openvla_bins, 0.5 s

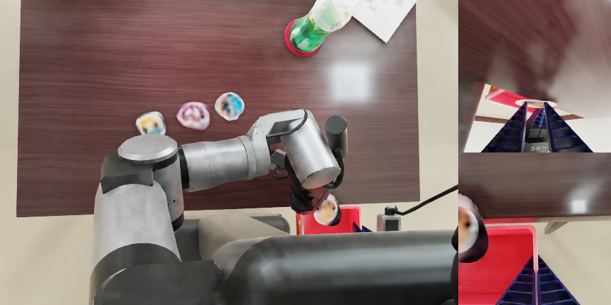R 302 173 959, -18 -47 87, 98 -2 19, 5. L 202 110 900, 24 40 88, 64 -75 17, 27. Camera 865, 18 -6 -98

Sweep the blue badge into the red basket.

128 128 128 128 128 128 0 135 132 117 129 128 128 66
